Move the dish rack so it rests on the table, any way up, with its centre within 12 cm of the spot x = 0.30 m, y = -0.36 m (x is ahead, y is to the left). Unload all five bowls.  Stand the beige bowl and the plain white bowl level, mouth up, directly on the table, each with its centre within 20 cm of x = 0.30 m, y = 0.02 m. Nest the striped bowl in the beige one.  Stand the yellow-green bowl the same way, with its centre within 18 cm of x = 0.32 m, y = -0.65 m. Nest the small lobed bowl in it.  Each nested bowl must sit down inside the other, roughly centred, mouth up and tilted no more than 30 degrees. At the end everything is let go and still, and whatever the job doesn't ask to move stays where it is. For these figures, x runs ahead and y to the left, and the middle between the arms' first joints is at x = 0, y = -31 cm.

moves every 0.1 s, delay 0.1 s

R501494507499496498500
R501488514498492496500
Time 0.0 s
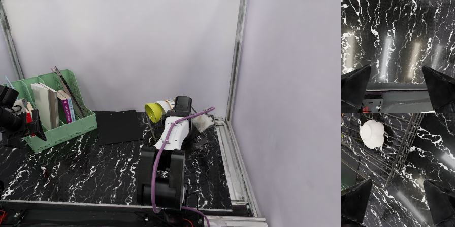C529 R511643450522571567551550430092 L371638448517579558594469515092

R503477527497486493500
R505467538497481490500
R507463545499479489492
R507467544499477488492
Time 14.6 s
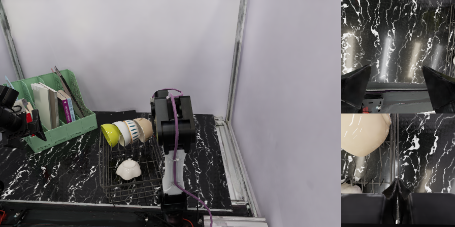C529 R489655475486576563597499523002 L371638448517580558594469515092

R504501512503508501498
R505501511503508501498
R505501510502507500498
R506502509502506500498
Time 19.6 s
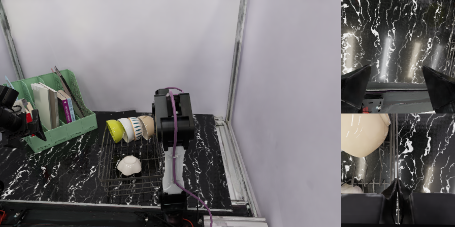C529 R493652480494575566599498511012 L370638449517580558593467517092

R496507495497498502512 L486506498500499484477
R496512492494497501523 L488503497503502481461
R495512489492497502514 L491496499508504479476
R490499489491496501509 L494491501512505480476
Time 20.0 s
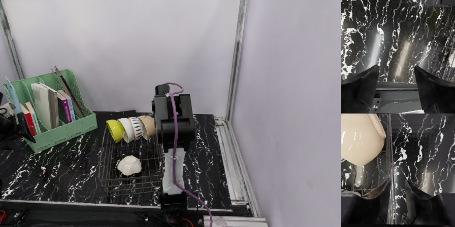C529 R494648483496571570600497509035 L361641448524578558584454528048

R487487488490495499500 L496488502515505481491
R487494485489495499500 L502487502514507487494
R475504485488494494500 L506489503512508492500
R464518484486494488500 L509491503509508496500
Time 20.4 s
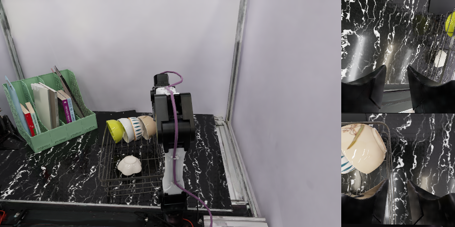C529 R493636486498567574599494508036 L358639448534569564575440526040

R462522485485494487500 L508494503507507498500
R462522491487495484500 L506495502505505499500
R467525492487497481500 L504496502505504499500
R473526491487498481500 L503497502504503499500
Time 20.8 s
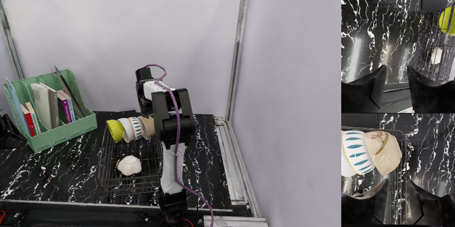C529 R481631488502566575598482513036 L359638448537566565575438521040

R469524491489496480500 L502498501502502499500
R470523491490497478500
R475523491490497480500
R471523492491496478500
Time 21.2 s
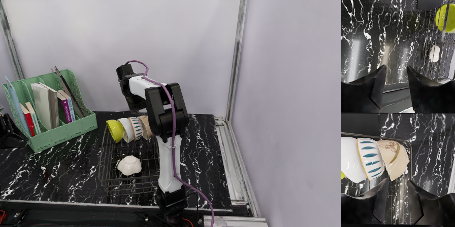C529 R470627491510564576593467514036 L361637449540564565575436517040

R472524492491496475500 L498501500
R477525492491496477500
R471527492491495474500
R472528491491495472500
